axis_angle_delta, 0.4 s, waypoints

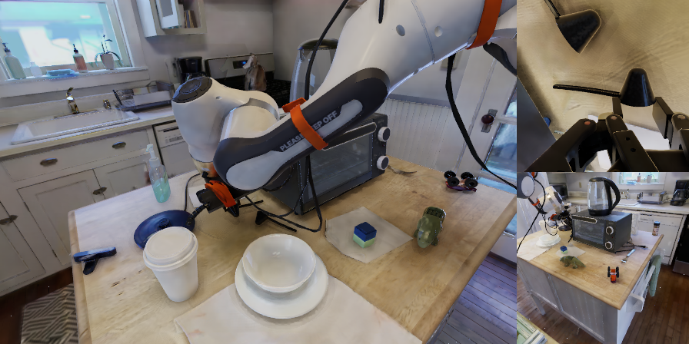R 777 209 40, 28 -29 -91, 27 94 -22, 35. Camera 300 484 418, 70 -54 -47, -64 -77 -5

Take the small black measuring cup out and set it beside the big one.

position: 0.0 0.0 -0.7; rotation: -0.11 0.00 0.99 13.6; gripper: 0.0
